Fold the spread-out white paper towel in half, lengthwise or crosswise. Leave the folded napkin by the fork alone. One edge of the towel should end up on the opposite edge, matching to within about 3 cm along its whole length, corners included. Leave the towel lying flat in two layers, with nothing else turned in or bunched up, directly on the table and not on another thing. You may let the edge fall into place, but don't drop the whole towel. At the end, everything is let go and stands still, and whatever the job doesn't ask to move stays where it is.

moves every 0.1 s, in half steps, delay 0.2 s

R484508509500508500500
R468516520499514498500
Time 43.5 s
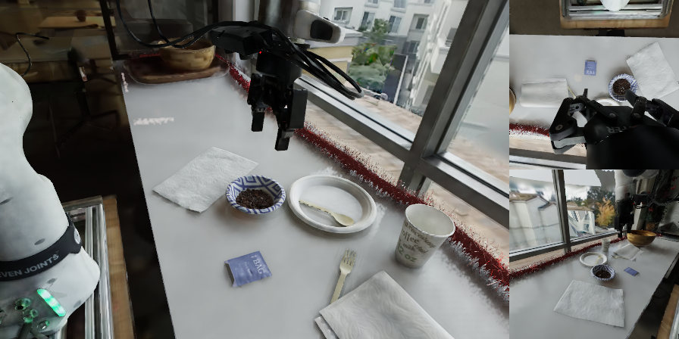C534 R507566363492599485457510590088e408461328

R435532541501530496500
R407544560501542491500
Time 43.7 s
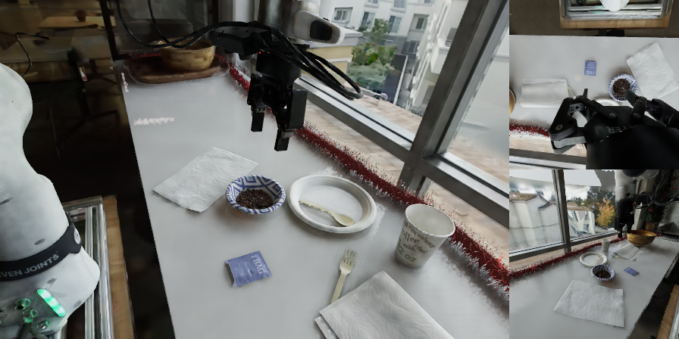C534 R507567363491598485458510590088e408461328

R386554571503552489500
R372558575504558486500
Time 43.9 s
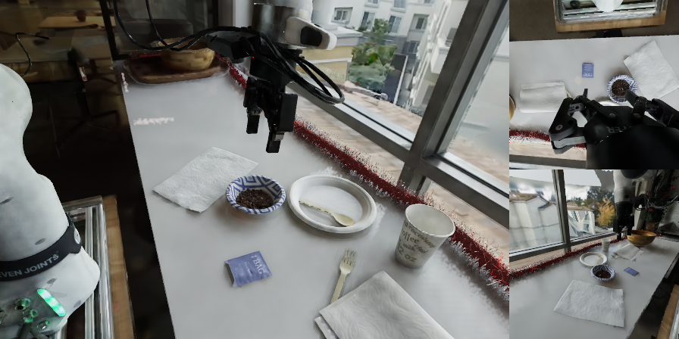C534 R503569367490598485464510593088e408461329

R369562571504560484500
R370566567504562484500
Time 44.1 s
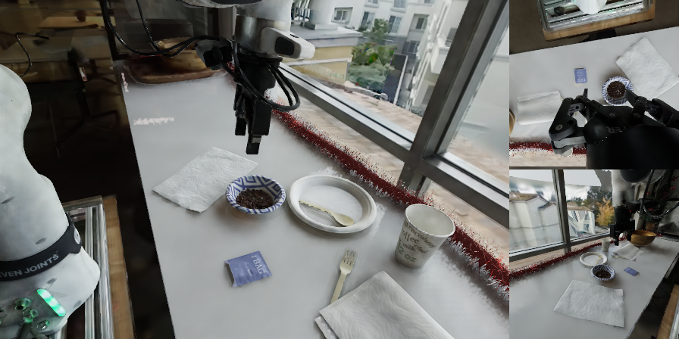C534 R495574373490599486476511597088e405461329

R374572561504562484500
R380578560504564484500
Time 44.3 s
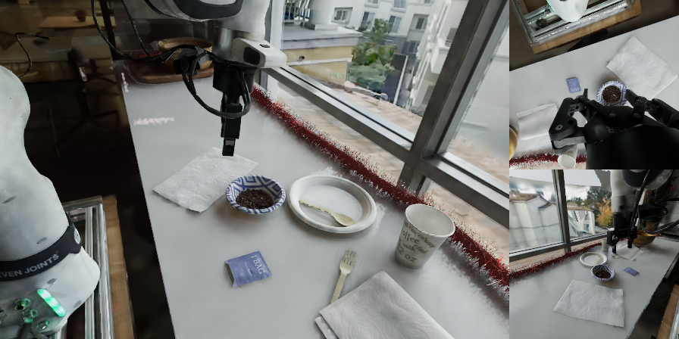C534 R485580379490599488491511599088e401462328

R389588555502564485500
R395596553502564487500
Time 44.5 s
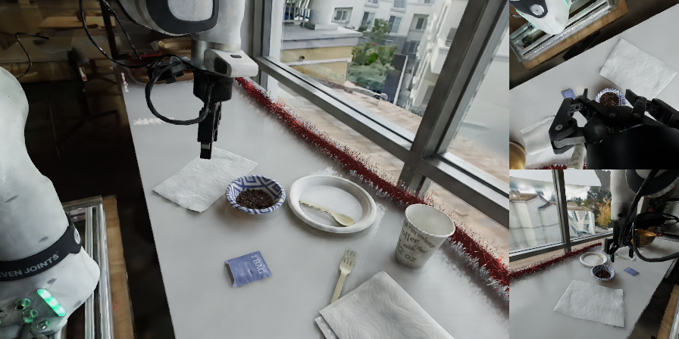C534 R475586385491599490506511599088e398462328

R415594543503558489500
R432592538503552491500
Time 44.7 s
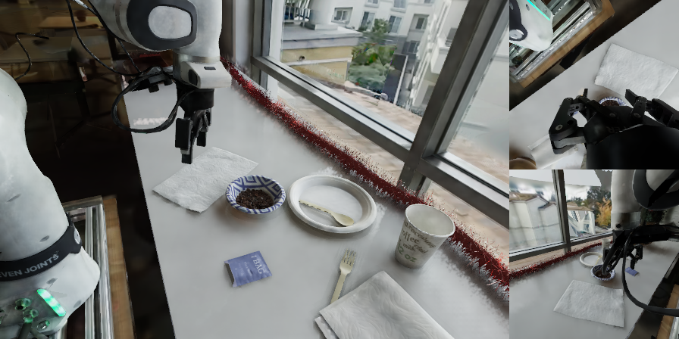C534 R467592390493599491522510597088e396462328

R456574526502540493500
R470560520501530498500
